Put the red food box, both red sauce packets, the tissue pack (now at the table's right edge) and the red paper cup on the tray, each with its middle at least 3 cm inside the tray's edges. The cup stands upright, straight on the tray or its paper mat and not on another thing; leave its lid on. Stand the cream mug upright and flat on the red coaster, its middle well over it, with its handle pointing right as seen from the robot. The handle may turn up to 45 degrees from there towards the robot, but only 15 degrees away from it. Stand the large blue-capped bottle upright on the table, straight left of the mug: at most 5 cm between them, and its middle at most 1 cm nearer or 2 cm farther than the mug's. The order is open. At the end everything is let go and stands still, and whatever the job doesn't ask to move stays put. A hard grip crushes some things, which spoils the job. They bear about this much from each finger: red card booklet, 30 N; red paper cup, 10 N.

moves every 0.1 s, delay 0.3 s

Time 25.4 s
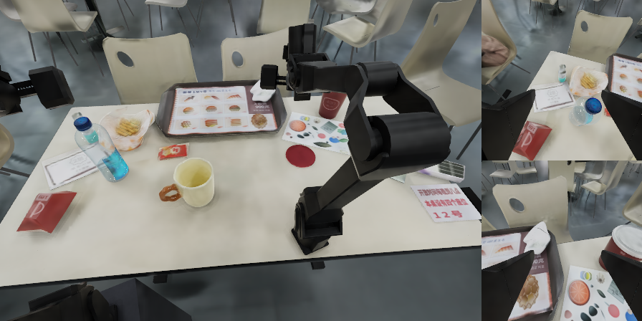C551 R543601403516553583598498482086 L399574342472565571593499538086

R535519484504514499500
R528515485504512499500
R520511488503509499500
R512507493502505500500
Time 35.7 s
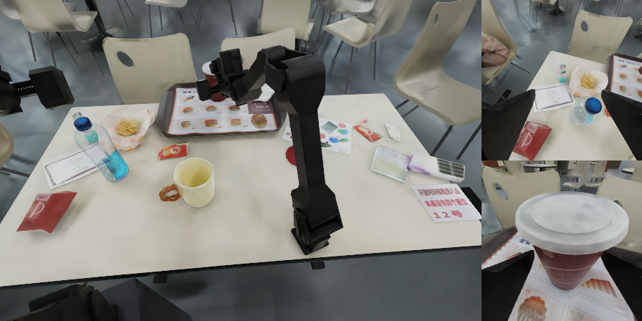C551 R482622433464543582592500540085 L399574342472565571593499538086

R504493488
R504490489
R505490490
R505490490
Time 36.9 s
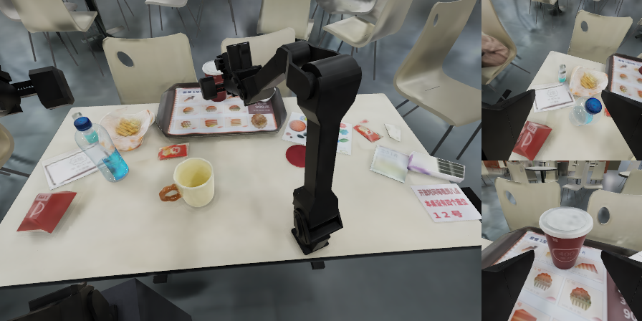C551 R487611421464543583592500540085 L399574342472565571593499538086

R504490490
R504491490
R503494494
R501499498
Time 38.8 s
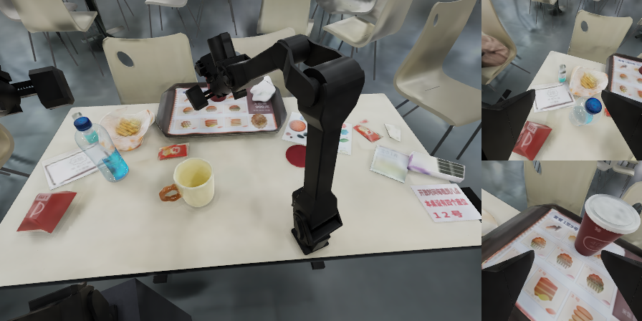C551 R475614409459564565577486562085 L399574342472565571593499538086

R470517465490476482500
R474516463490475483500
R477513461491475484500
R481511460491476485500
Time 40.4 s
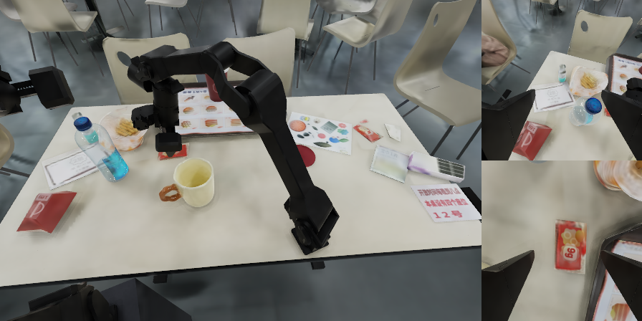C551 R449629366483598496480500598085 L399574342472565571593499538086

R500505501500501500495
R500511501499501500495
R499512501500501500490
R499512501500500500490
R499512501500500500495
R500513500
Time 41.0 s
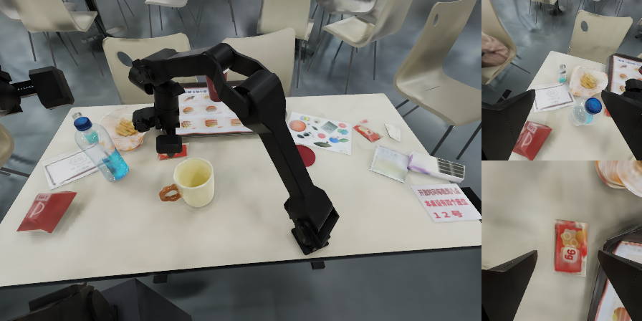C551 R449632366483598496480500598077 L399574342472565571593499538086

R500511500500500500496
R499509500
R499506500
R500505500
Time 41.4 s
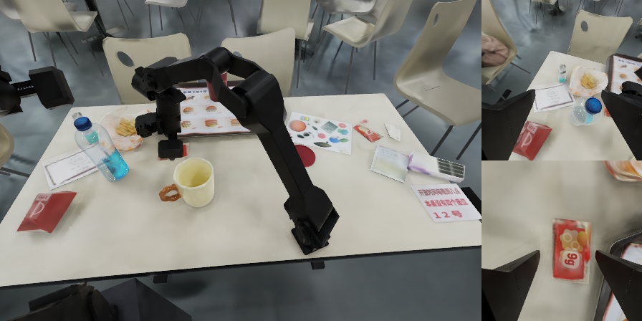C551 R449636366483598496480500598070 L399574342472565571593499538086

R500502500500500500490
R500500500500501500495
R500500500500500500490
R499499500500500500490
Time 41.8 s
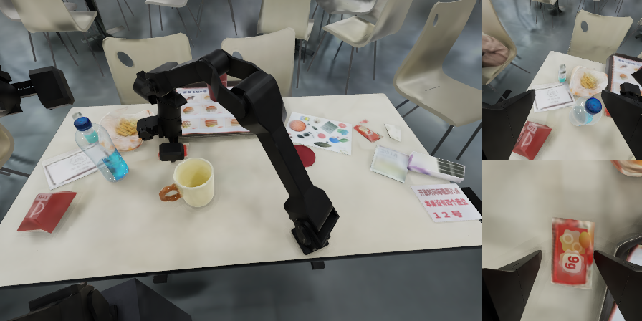C551 R449639366483598496480500598063 L399574342472565571593499538086

R499500501500500500495
R499500500500500500490
R501495500500500500490
R500488500500500500490
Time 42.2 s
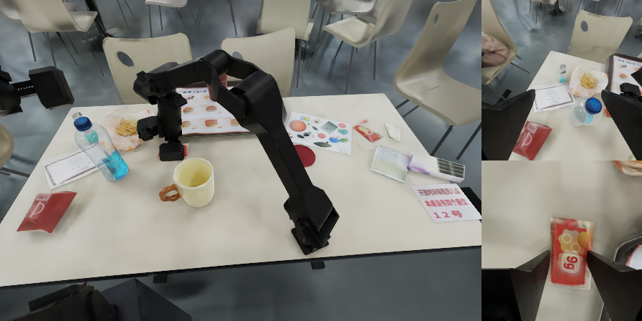C551 R449639366483598496480500598047 L399574342472565571593499538086

R499484500500500500490
R500485500500500500495
R500485500500500500490
R500485500500500500495
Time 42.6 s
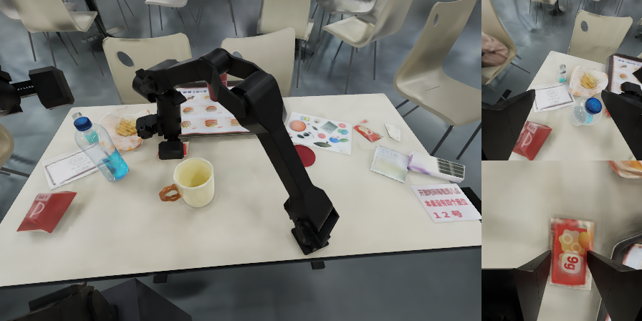C551 R449636366483599496480501598041 L399574342472565571593499538086

R500485500500500500495
R500485499500500500495
R500486500500500500505
R500485500
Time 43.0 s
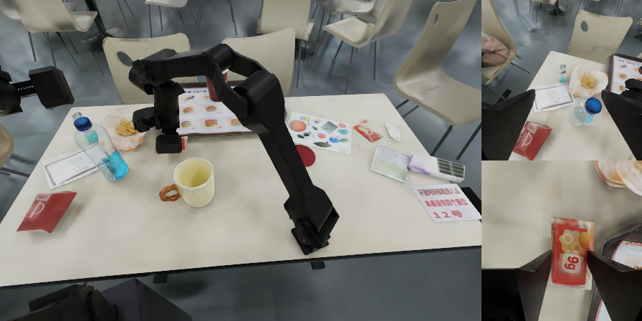C551 R449630366483599496480501598040 L399574342472565571593499538086

R500490501
R500496500
hold
hold
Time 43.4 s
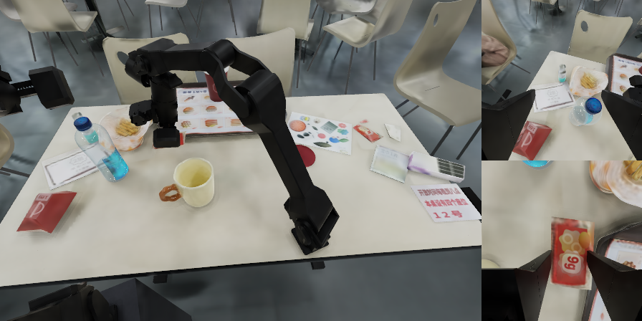C551 R449625366484599496480501598040 L399574342472565571593499538086

R501500503500503500500
R505502511500509500500
R510502522500518500500
R516503531500527499500
R521504539499533499500
R526504544500537500500
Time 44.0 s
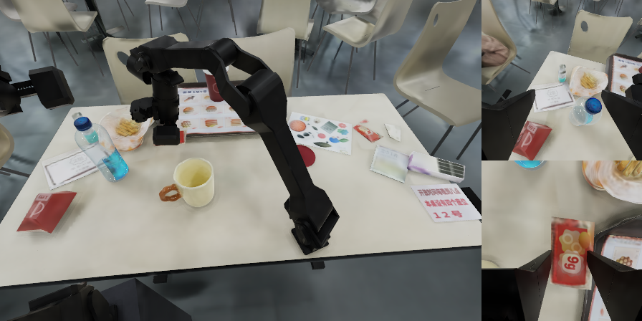C551 R450625369483599497488501599040 L399574342472565571593499538086

R529504545500540500500
R532504544500540500500
R533504542500539501500
R532503537501536501500
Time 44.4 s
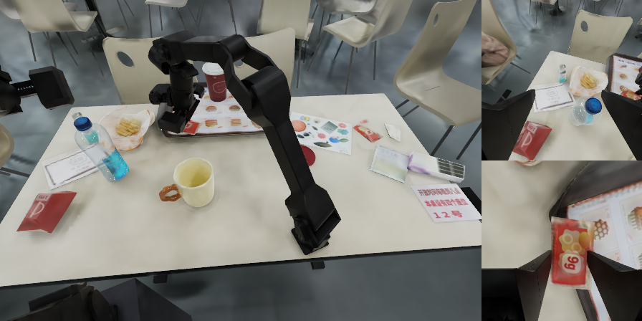C551 R459627384485599505534501594040 L399574342472565571593499538086

R528502531501531501500
R522502523501523501500
R513501514500514501500
R505500506500506501500
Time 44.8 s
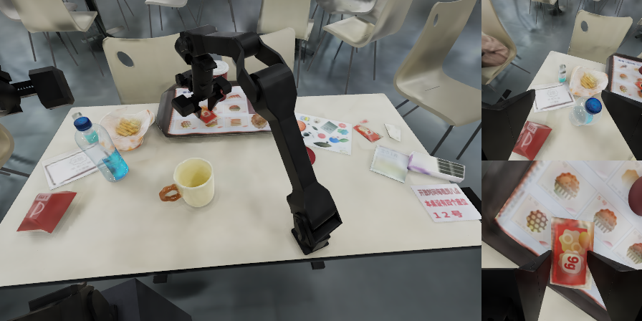C551 R474629401490599513580500560040 L399574342472565571593499538086

hold
hold
hold
hold
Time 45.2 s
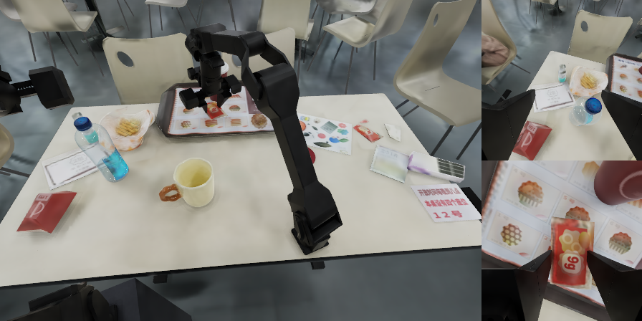C551 R477629405491599514587500550040 L399574342472565571593499538086

R500505500
R500511500
R500513500
R500514500
R500511500
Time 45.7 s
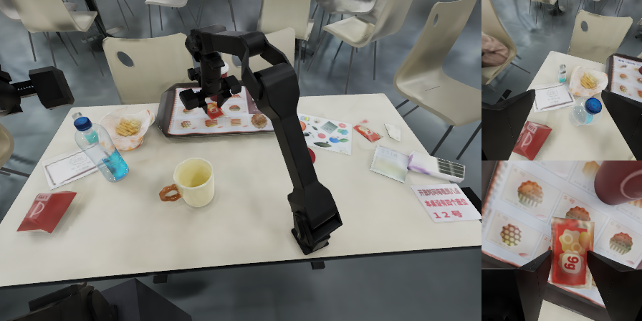C551 R477630405491599515587501550040 L399574342472565571593499538086

R500509500
R500506500
R500505500
R500503500500500500525
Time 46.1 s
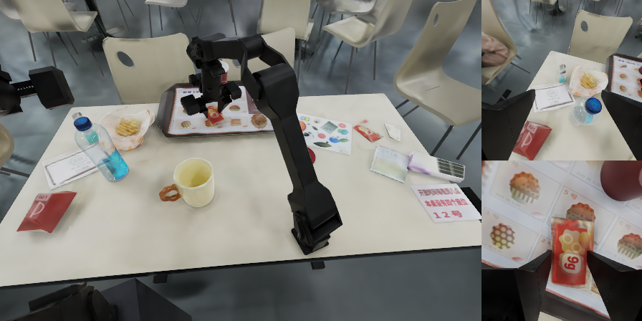C551 R477635405491598515587501550040 L399574342472565571593499538086

R500502500500500500525
R501501500500500500515
hold
R500495500
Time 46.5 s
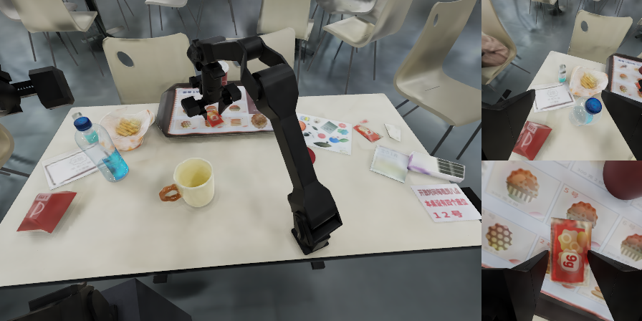C551 R477636405491598515587501550059 L399574342472565571593499538086

R500489500
R500485500
R500484500
R500485500
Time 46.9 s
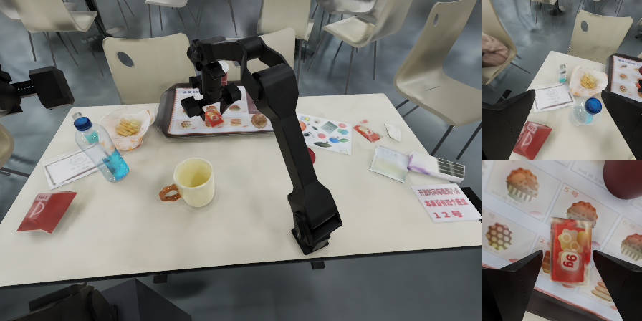C551 R477636405491599515587500550064 L399574342472565571593499538086

R500484500
R500485500
R500485500
R500485500500500500495
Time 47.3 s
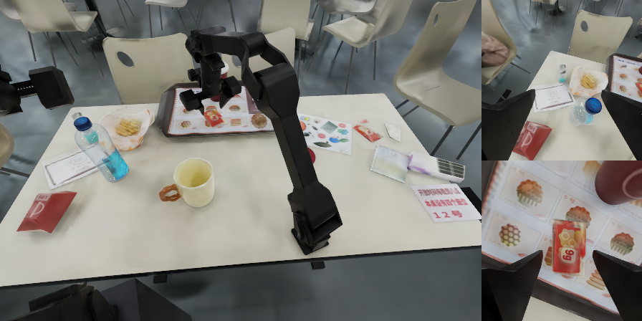C551 R477630405491598515587500550064 L399574342472565571593499538086

R500486500500500500495
R500491500500500500490
R500497500500500500490
R500500499500500500495
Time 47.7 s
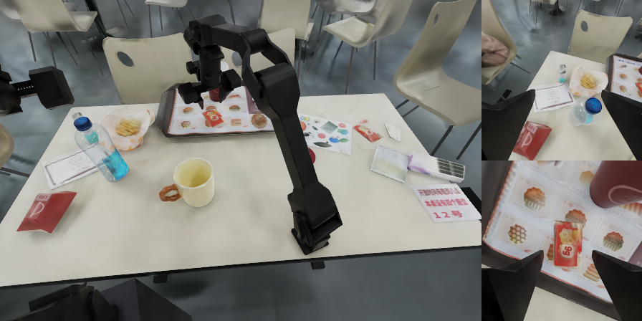C551 R477623405491598515587500550055 L399574342472565571593499538086

R500501499500500500494
R501500500500500500490
R500499501500500500493
R500500500500500500505
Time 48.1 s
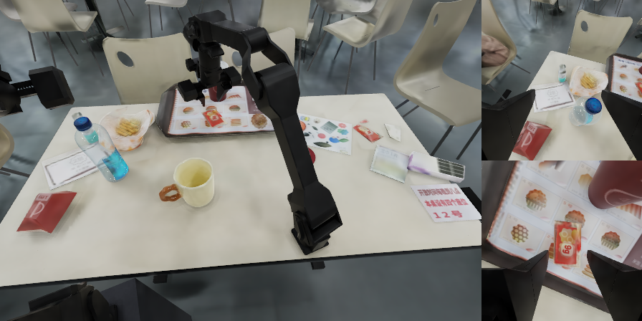C551 R477622405491599515587500550046 L399574342472565571593499538086

hold
hold
hold
hold
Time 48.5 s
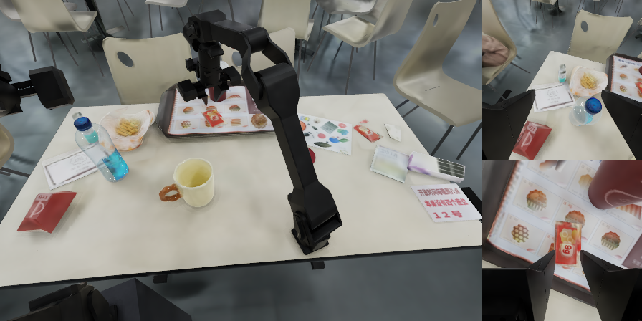C551 R477622405491599515587500550034 L399574342472565571593499538086

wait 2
R496497493499497500500
R485491473499488498500
R474482447499477497500
R469476420498467495500
R474474402497460494500
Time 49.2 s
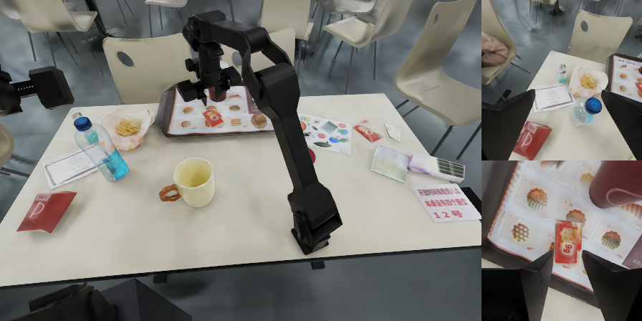C551 R476621403491599514585500553036 L399574342472565571593499538086

R485475391497456493500
R499479388498453493500
R514483394498454494500
R524488408498457494500
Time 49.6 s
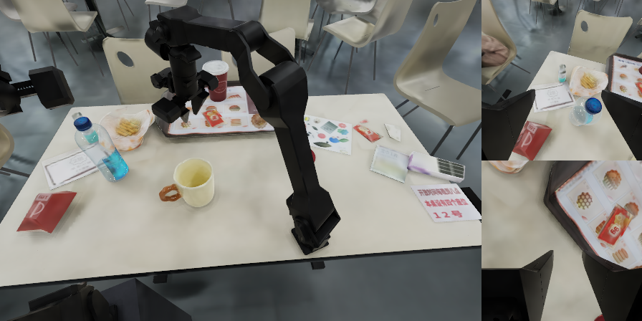C551 R464610365493600506544498590036 L399574342472565571593499538086

R530493426498463495500
R527497446499471496500
R519499469500483498500
R508500488500493499500
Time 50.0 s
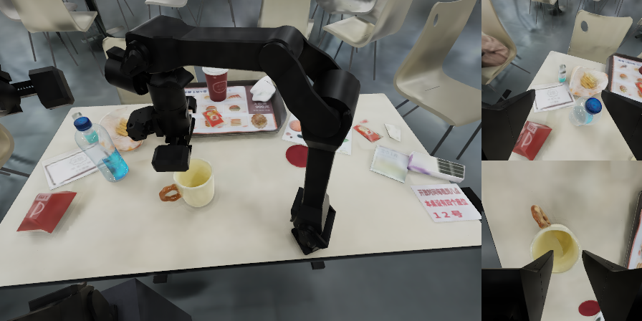C551 R471604327498600500486500599036 L399574342472565571593499538086

R502501498
hold
hold
hold
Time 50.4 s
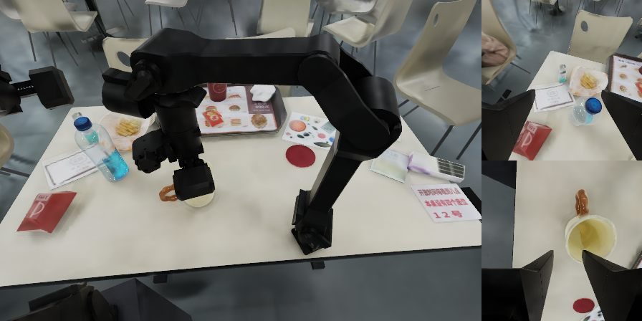C551 R475603319500600499471500596036 L399574342472565571593499538086

hold
R500506500
R500511500
R500514501
R500513501
R500513500
R500513500
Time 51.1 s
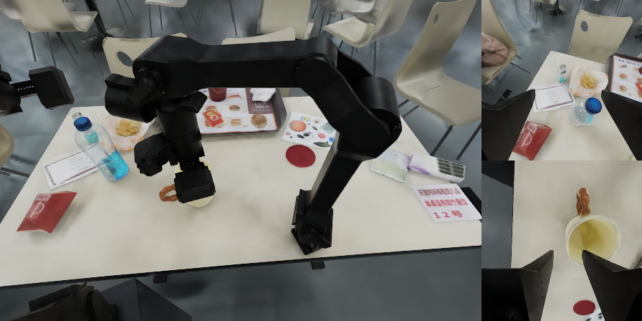C551 R476606319500600499471501596036 L399574342472565571593499538086

R500514501
R499513500
R500514500
R500514501
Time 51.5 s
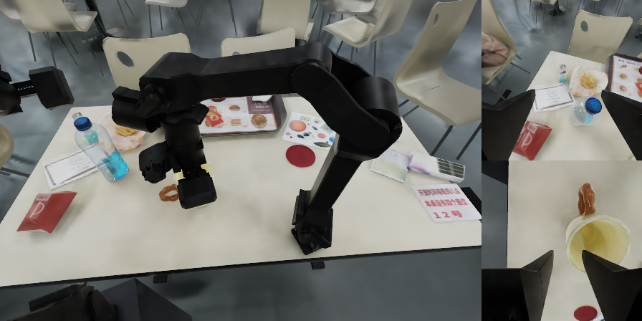C551 R476611319500600499471501596036 L399574342472565571593499538086

R500509501
R500507500
R500508500
R500509500
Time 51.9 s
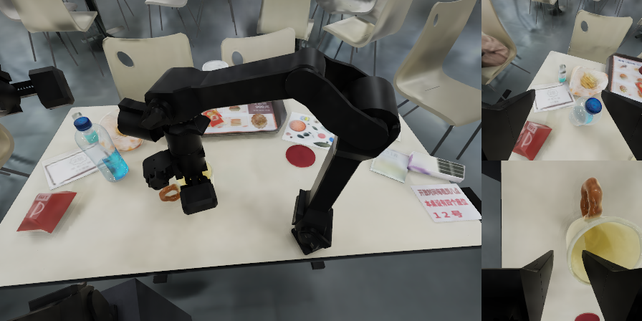C551 R476617319500600499471501596036 L399574342472565571593499538086

R500508500
R500506500
R500504500500500500464
R499502500500500500464
